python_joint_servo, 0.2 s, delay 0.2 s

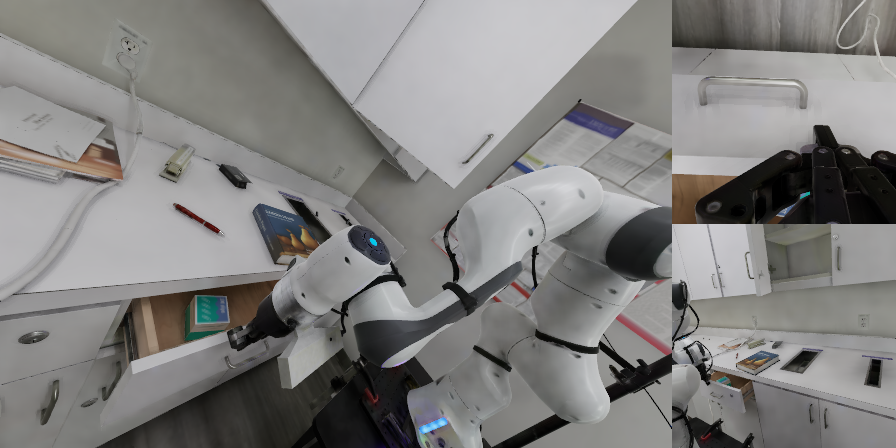R joints 45 27 1 -128 -27 159 69, 389 411 -55, 17 -2 -98, 0 100 -2, 0. Camera 243 687 356, 46 -84 -29, -59 -53 60
arm.servo_j([0.790, 0.464, 0.023, -2.232, -0.466, 2.776, 1.213])
arm.gripper.move(0.000)

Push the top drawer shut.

arm.servo_j([0.835, 0.596, -0.111, -2.048, -0.568, 2.832, 1.259])
